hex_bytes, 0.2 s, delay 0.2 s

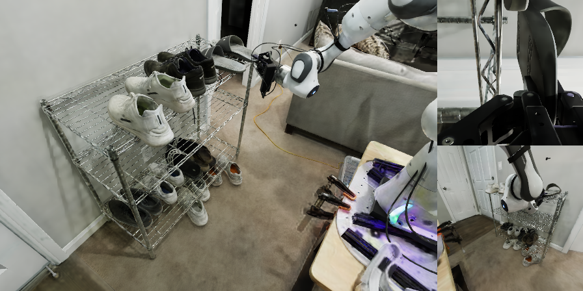R 197 487 1115, -63 -5 78, 3 -100 -4, 15. Camera 661, 3 70 72, 100 -4 0

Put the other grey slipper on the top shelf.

7FD7BB819800800800FFE
